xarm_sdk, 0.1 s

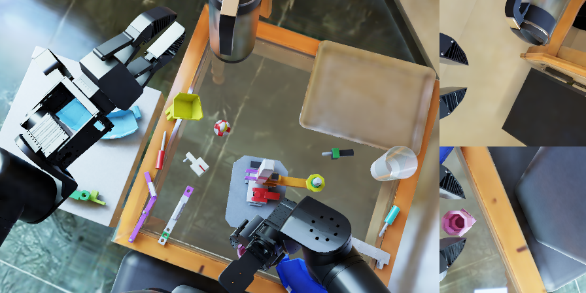R 164 -51 38, -25 10 -96, 40 92 -1, 49. L 444 179 429, 89 -45 1, 17 36 92, 29. Camera 172 16 1086, 18 6 -98, 31 -95 0
right.set_servo_cartesian([164.5, -50.6, 37.6, -179.4, -15.2, 156.3])
right.set_gripper_position(443)
left.set_servo_cartesian([443.5, 179.3, 429.1, 89.2, 23.5, 62.9])
left.set_gripper_position(258)

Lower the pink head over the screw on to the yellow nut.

right.set_servo_cartesian([164.9, -45.6, 36.4, -179.8, -15.4, 156.4])
right.set_gripper_position(71)
left.set_servo_cartesian([443.6, 179.1, 429.1, 89.3, 23.5, 62.9])
left.set_gripper_position(266)
